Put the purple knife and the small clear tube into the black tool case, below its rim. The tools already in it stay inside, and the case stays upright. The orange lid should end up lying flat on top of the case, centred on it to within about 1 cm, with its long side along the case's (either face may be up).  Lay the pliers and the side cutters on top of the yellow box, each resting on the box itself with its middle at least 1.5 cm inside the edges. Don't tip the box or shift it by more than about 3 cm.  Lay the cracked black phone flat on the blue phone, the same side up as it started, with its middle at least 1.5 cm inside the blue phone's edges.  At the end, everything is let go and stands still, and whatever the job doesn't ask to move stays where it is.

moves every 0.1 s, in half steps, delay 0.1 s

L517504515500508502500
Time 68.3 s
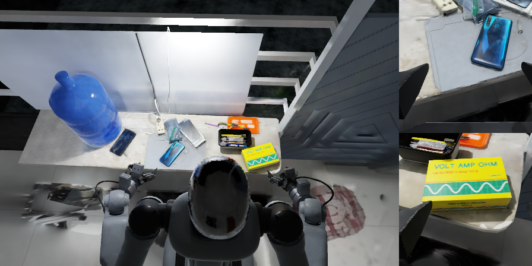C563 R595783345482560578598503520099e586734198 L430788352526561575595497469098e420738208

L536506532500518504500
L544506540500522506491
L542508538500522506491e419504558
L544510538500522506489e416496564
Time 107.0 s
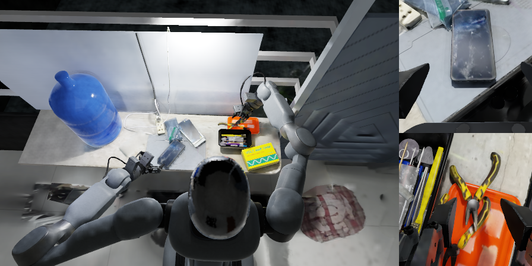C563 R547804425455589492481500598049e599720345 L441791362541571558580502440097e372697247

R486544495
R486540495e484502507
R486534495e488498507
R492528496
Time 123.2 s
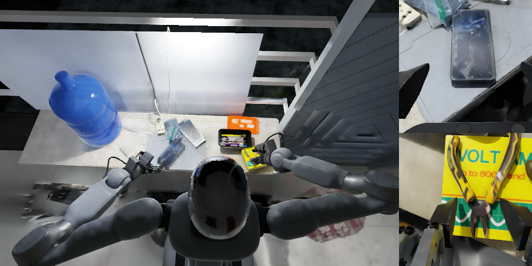C563 R574804366483593534595506530052e647689290 L441791362541571558580502440097e372697247

R502504500
R502504500
R502504498
R501470510500494500500
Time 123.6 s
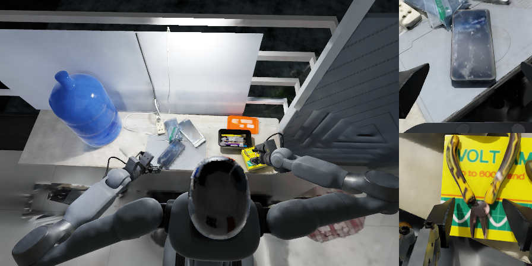C563 R574805366483593534595506530053e647689289 L441791362541571558580502440097e372697247

R503436520500488498500e503484478
R505428548504478498487
R501444556504470500487
R513458559502474498483
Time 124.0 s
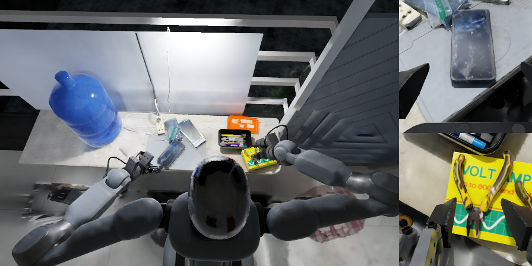C563 R574794372478593530589506545043e647685289 L441791362541571558580502440097e372697247

R513460557502476498490
R512478533502486498494
R513494513
hold
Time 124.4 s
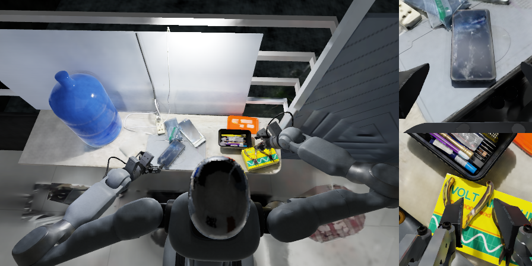C563 R575789379476593529584505555034e645681293 L441791362541571558580502440097e372697247

hold
hold
R502502508e498498506
R501508526502498502500e493492522
R503518550504494504500e486484543
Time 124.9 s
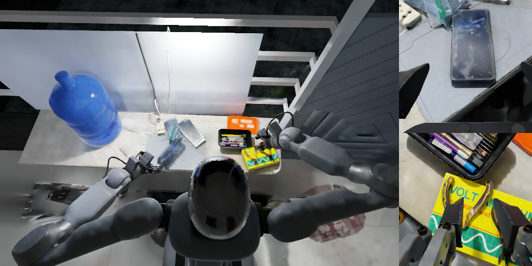C563 R575789381474592529583505555034e644680296 L441791362541571558580502440097e372697247

R508526571506488504500e477478563
R514532583508482502500e466476576
R517532591510476503500e457476586
R519530591510468501500e447476593
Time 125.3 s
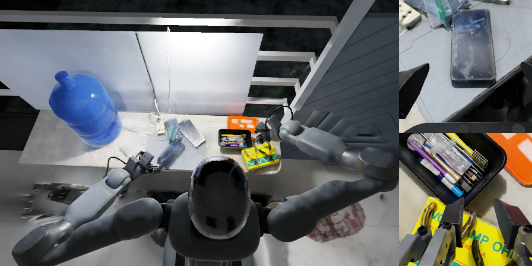C563 R574794396466589531574506567034e638676309 L441791362541571558580502440097e372697247

R521528583508460496500e437480595
R520524571506452492500e431484594
R521518557505448488500e427490586
R522512543501448486500e428494578
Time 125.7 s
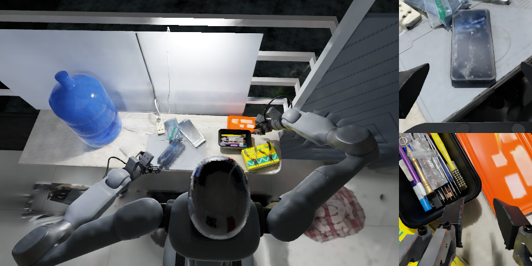C563 R575798410459589521546500589034e625672327 L441791362541571558580502440097e372697247

R522508529499450484500e430496566
R525504521499456484500e439498553
R523500513497466488500e454500538
R518500509496482492500e471502522
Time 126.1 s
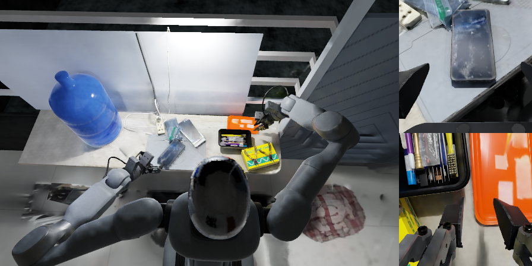C563 R578799413462592506515500599034e614671338 L441791362541571558580502440097e372697247

R510502507500494496500e487502509
hold
hold
hold
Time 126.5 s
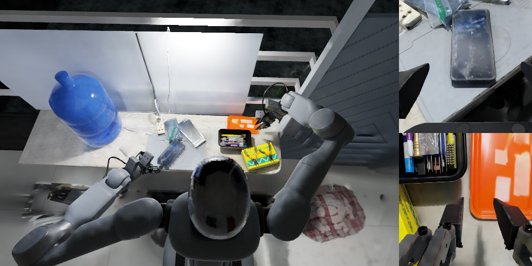C563 R579799414464593505513499599034e611672340 L441791362541571558580502440097e372697247

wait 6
R494522500
R490544499
R488554499
R488550503
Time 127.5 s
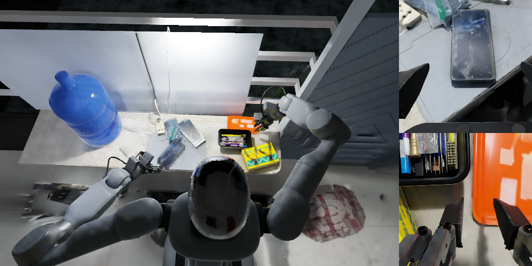C563 R577806413464593505512500599034e609676342 L441791362541571558580502440097e372697247

R484546507
R482544505
R484536507
R488528507
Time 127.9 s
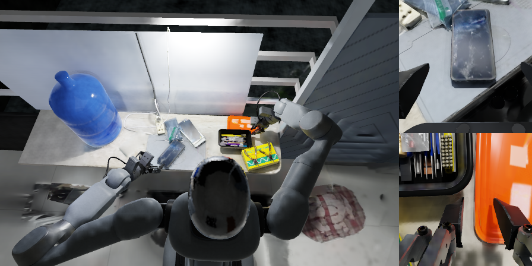C563 R574815413464593505512500599034e607682345 L441791362541571558580502440097e372697247

R494512508500500500466
R500502506500500500466
R500500502500500500477
R502500500500500500488
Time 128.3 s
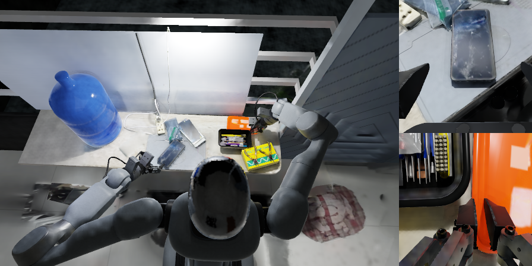C563 R573817414464593505512499599012e606684346 L441791362541571558580502440097e372697247

R500500500500502500488
R500500500500502500488
R512472499
R524444497
R538410502
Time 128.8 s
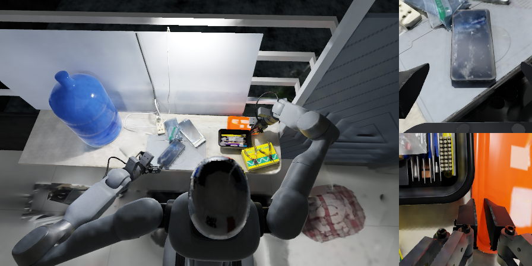C563 R575812414464593504512500599012e608680344 L441791362541571558580502440097e372697247

R542392498
R517404483502498500490
R490426469502496500490
R476460465
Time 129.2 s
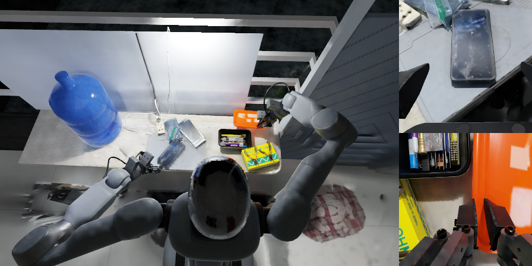C563 R579794411464593505511499599012e613668338 L441791362541571558580502440097e372697247

R483480479
R489490485500498500490
R493490490
R494490494
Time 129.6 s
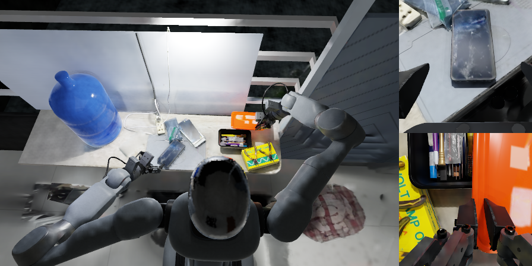C563 R576791407464593504510499600012e614664335 L441791362541571558580502440097e372697247

R494492494
R492492494
R494492494500498500490
R498494498
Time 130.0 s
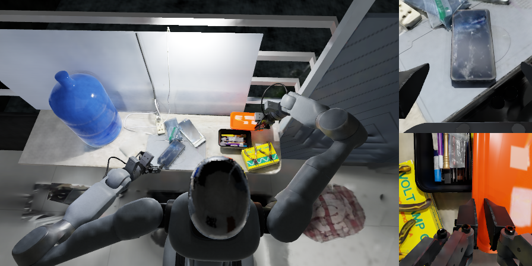C563 R575790405464593504509500600012e614662334 L441791362541571558580502440097e372697247

hold
hold
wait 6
R485504483
R472510466502498500490
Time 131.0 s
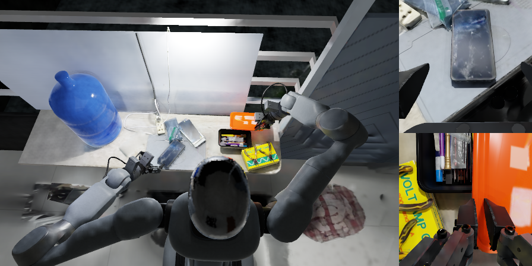C563 R574790405464593504509499600012e614661334 L441791362541571558580502440097e372697247

R461514450
R463514448500496502490
R461512450
R463512452500498502490
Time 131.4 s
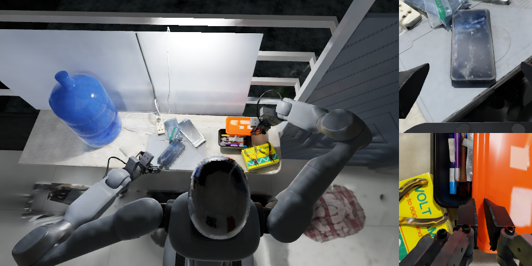C563 R567792397463593505507497600012e615659332 L441791362541571558580502440097e372697247

R461512450500496502490
R463514450
R466522456500498502490
R472530462
